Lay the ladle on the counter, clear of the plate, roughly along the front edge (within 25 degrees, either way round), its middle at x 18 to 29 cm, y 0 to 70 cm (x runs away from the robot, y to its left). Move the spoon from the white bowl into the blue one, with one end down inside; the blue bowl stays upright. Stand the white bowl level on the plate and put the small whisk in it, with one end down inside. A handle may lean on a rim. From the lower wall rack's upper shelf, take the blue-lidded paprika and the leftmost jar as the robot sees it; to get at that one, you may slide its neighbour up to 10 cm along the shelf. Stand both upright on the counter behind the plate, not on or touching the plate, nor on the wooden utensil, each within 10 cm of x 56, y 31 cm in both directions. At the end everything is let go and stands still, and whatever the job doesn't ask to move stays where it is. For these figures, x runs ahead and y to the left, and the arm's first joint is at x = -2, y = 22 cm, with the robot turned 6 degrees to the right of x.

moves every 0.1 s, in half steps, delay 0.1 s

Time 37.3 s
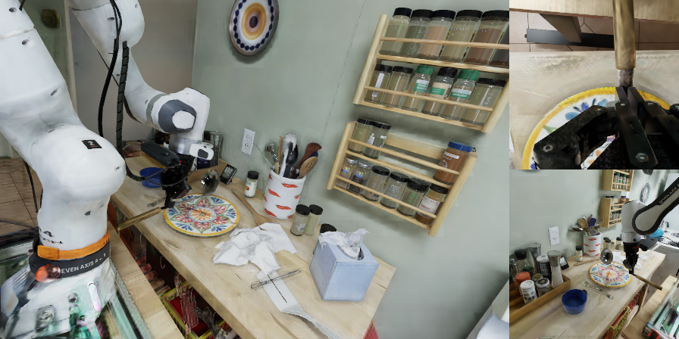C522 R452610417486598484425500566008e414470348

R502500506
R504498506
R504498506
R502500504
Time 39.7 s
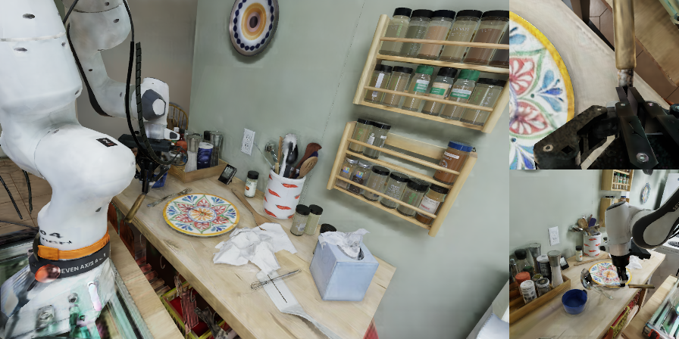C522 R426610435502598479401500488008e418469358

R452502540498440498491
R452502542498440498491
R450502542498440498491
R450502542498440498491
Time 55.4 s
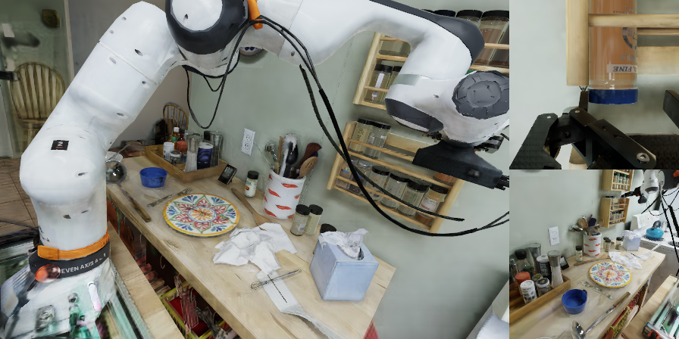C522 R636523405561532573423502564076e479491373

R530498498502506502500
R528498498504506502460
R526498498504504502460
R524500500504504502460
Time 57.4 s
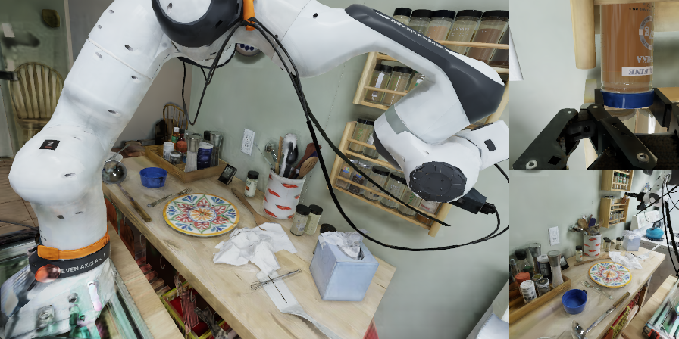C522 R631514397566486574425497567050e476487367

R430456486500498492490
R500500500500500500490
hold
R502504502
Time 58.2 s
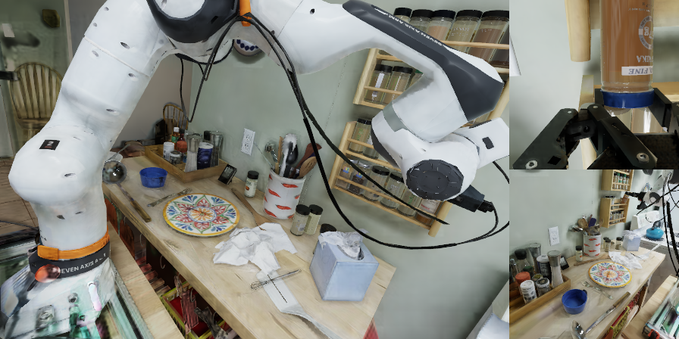C522 R631514398566487574425497566050e475487367

R496490496
R496490496
R496492498
R496494500
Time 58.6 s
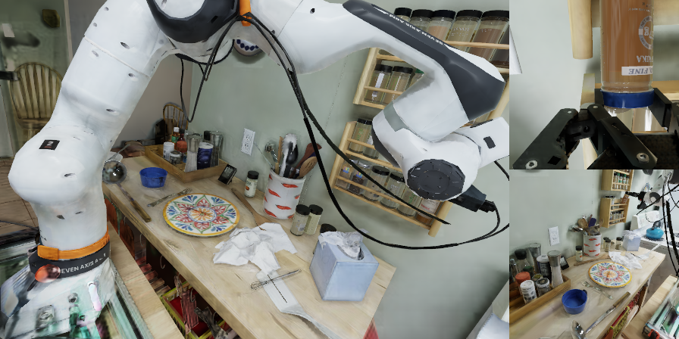C522 R631514397566486574426497567050e475487366

R496494500
R494496500
R488496508500498498490
R480500516498498496490
R472500522
R464500526
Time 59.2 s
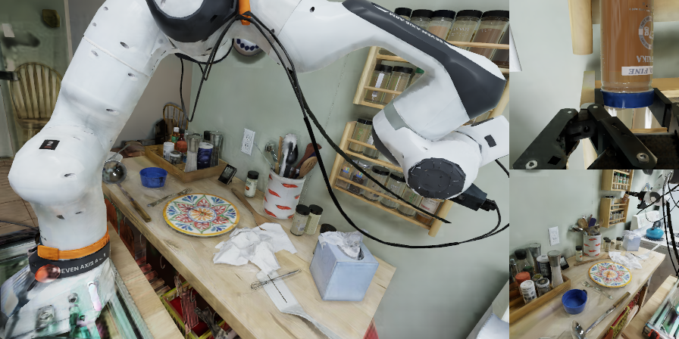C522 R631513398566486574425497566050e474486366

R458488520500498494490
R454480512502500490490
R452472498502500490490
R448468488502500490490
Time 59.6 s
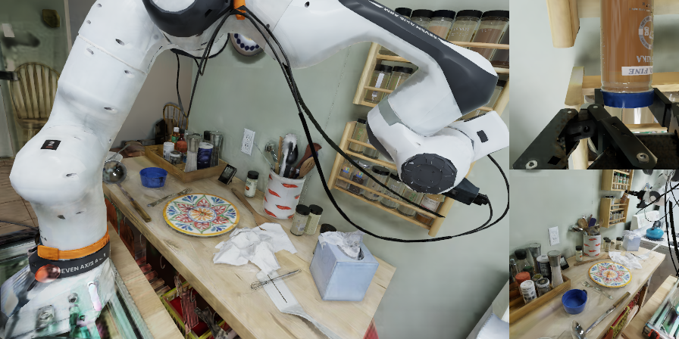C522 R627510399566484574425496566050e472484366

R450478486498500494490
R454486488496498496490
R458498490494498498490
R462506490490498498490
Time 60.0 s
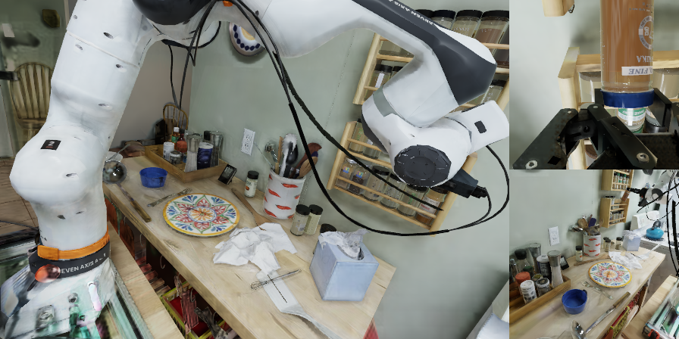C522 R623505397566482573425496566050e468481364

R464510490490498500490
R468512490488498500490
R472512494490498500490
R478512498492498500490
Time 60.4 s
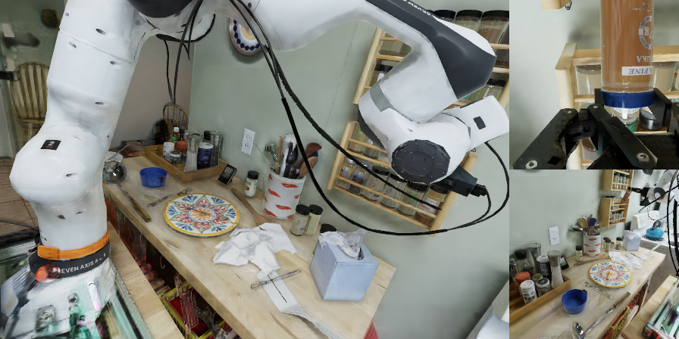C522 R621505395566484573425497566050e465480363

R482512500492498500490
R484514502492498500490
R486514502492498500490
R486512502494498500490
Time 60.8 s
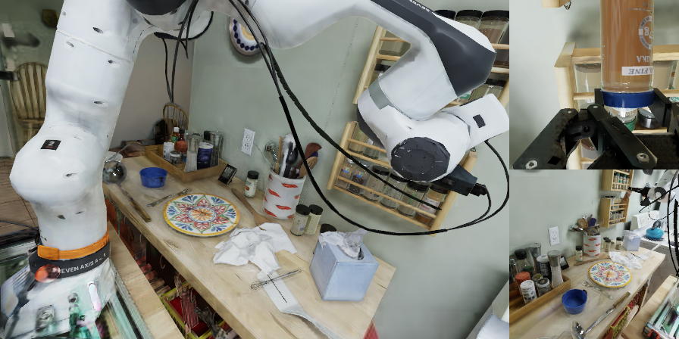C522 R620505395566485574425497566050e464479363

R488510502
R490506500
R494502502
R496500502
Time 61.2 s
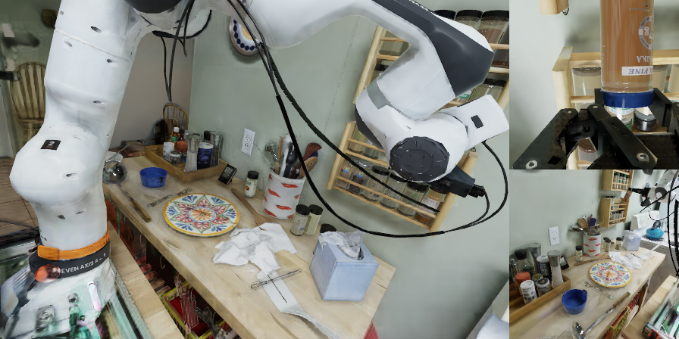C522 R618507395565486574425498566050e464479362

hold
hold
hold
hold
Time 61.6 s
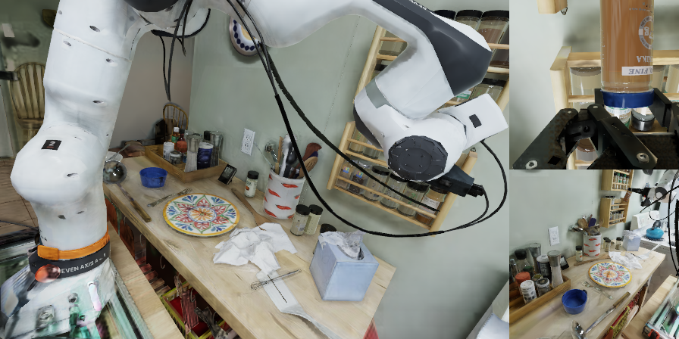C522 R618507395565486574425499566050e462478362

hold
R472502502494492502490
R442506506488484506490
R416506508484478510490
R398500510486474512490
R390498514490472514490
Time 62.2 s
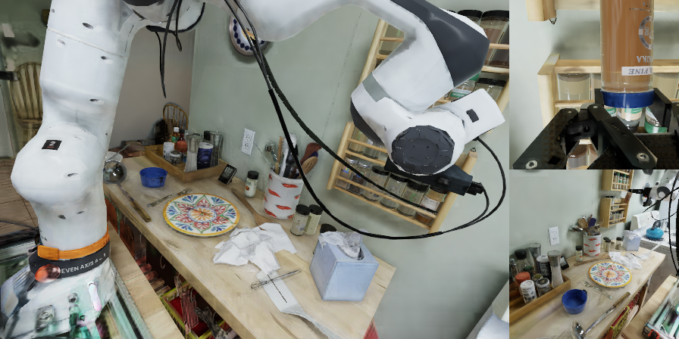C522 R610509396560496580420503560050e458476360

R388502518492472514490
R392510524494474512490
R394518530496474512490
R398524536498476510490
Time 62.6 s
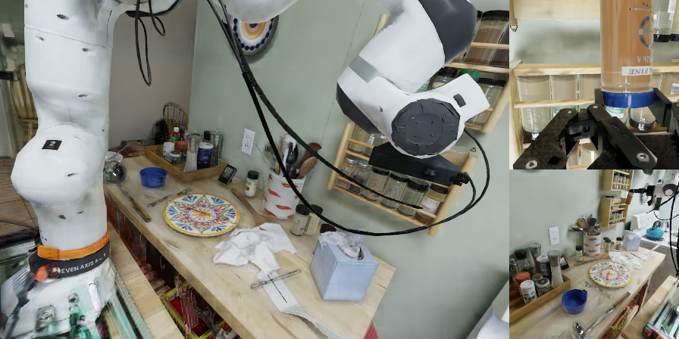C522 R596511399549504587413504549050e450473357

R402528540500476508490
R404528542500476508490
R404528542500476506490
R406526542498478504490
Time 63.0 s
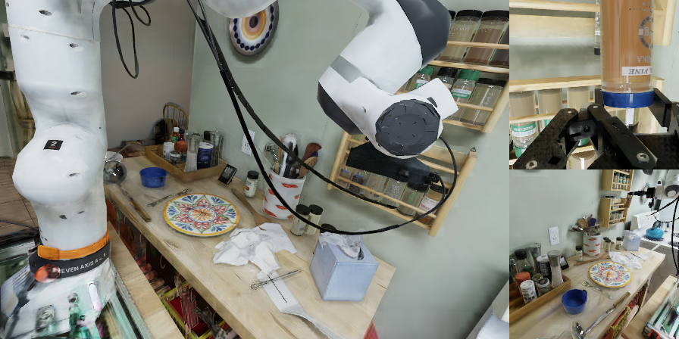C522 R583516405539508592408502539050e444471355

R406524542498478502490
R406524542498478500490
R404524544498478500490
R406524542498478500490
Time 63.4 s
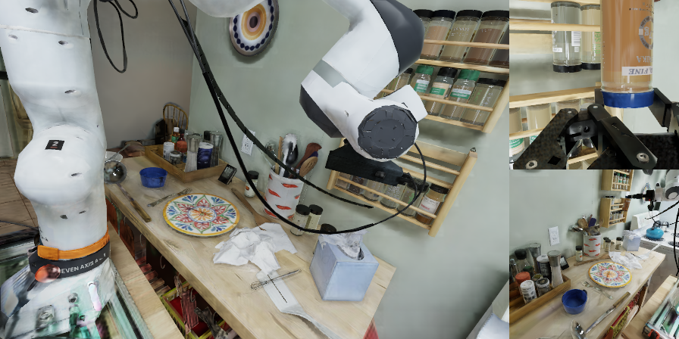C522 R570522410529511595404502529050e439470353

R406524542498478500490
R408524542498478500490
R408524542498478500490
R408524542498478500490
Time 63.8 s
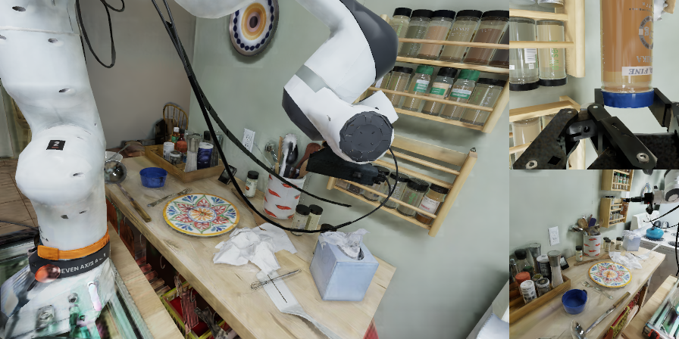C522 R557528417519514597402502519050e435469351

R408524540498478500490
R410522540498478500490
R410522540498478500490
R410522540498478500490
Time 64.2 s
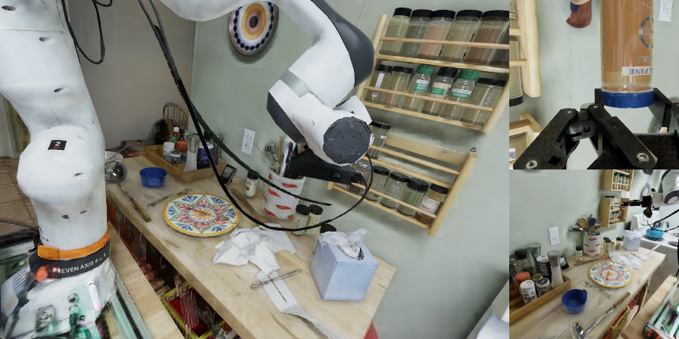C522 R544533423509516598400502508050e431469350

R410522538498478502490
R412522538498478502490
R412522538498480502490
R414524538498480500490
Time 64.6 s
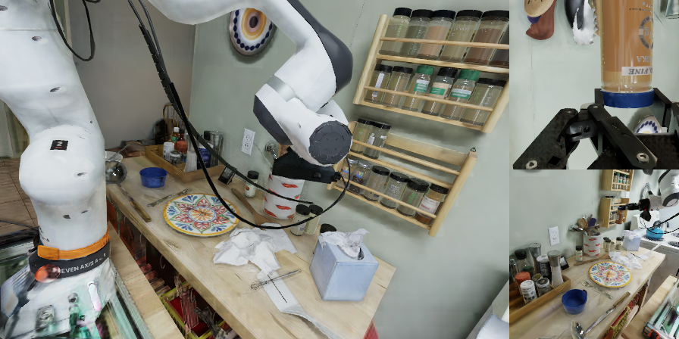C522 R531539429498519598400501498050e428469349

R416524540498480500490
R418526540498480500490
R422528540498482502490
R426532542498482502490
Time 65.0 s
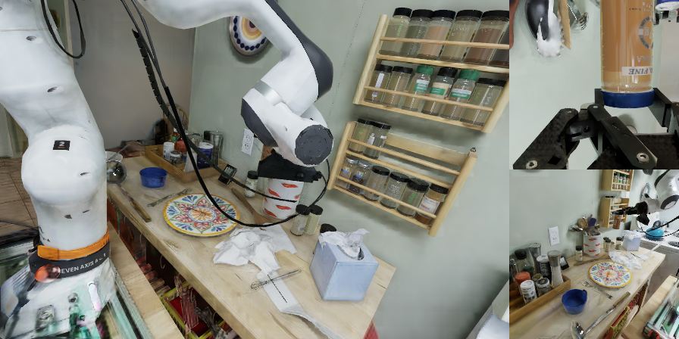C522 R519544435488521597401501488050e426469348

R430536542498484500490
R436540544498484500490
R440544546498486500490
R448548548498488500490
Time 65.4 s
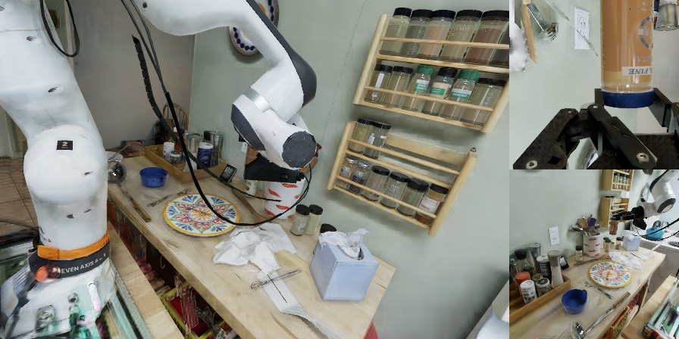C522 R507551441479522595402501478050e426469349

R454554550498490500490
R464560554498494500490
R470564558498496502490
R474568560498496502490
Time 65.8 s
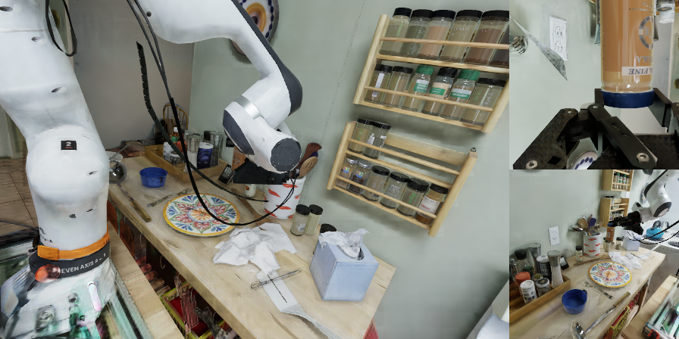C522 R498559448473524593404501472050e428469351

R478572562498496502490
R480574562498498500490
R480576564498498500490
R480576564500498500490
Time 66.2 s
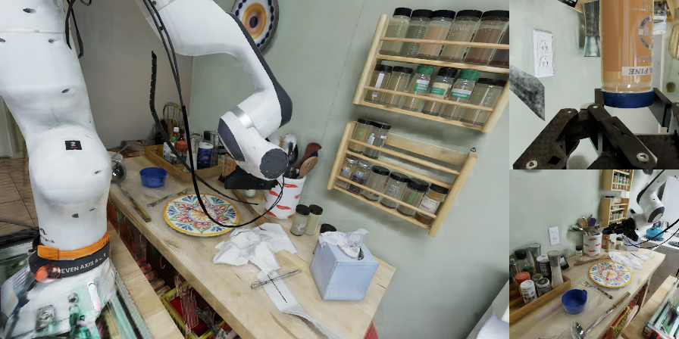C522 R491569455469525592405501468050e434469357

R480576566500498500490
R484576568500498502490
R488576572498498502490
R494572578
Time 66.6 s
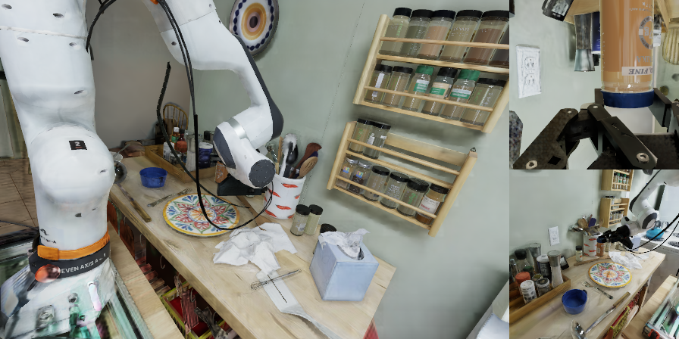C522 R484579462466526590406500465050e440471364

R498570584498500500490
R502568592
R504566596
R508566600
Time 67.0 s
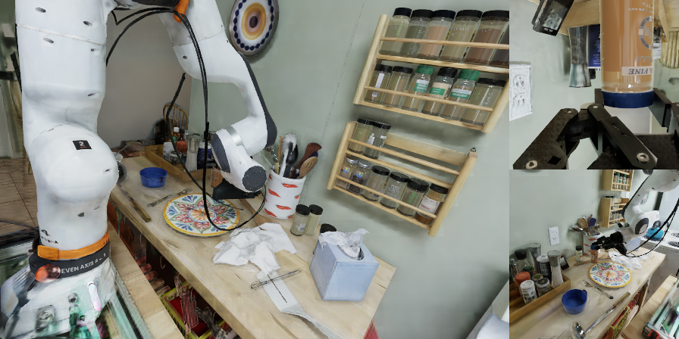C522 R480588472465527590407501463050e446474373

R512562598
R516550578
R518546570
R518540562
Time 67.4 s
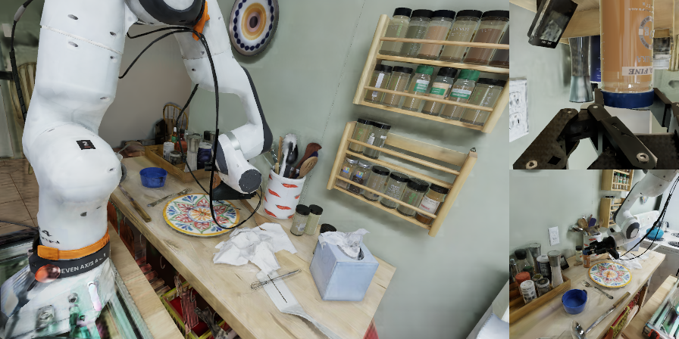C522 R479595482464527589407501462050e450478382

R518536560
R516532556
R516526546
R516526536
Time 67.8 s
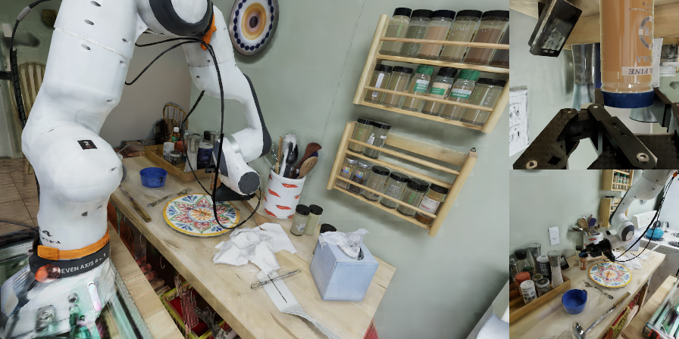C522 R478599487464527589407501462050e453480386

R518526528
R518526524
R518528522
R516528522
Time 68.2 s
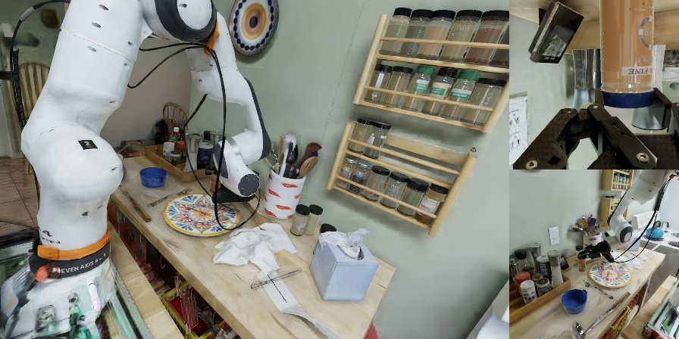C522 R479602488464527589407501463050e454482389

R516526522
R514520522
R514512522e510518524
R514508522e508516522
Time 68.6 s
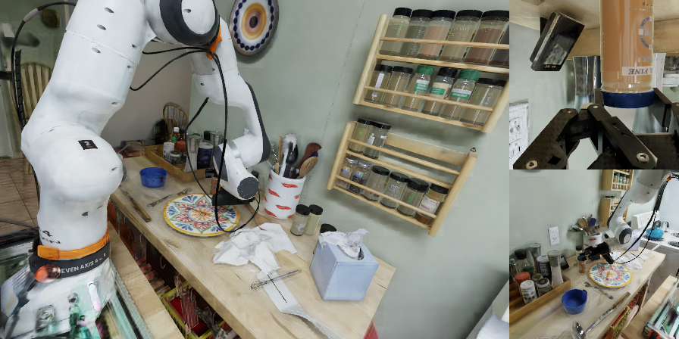C522 R479604488464528589407501463050e455483390

R514504522
R516502520504504504490
R516504516
R512504508
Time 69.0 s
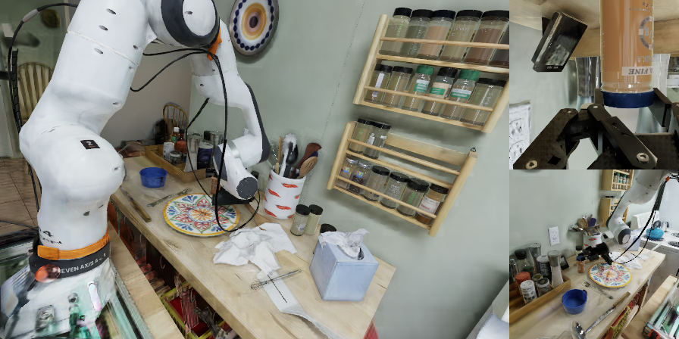C522 R480605490466528590407501464050e456484391

R506502504
hold
hold
hold
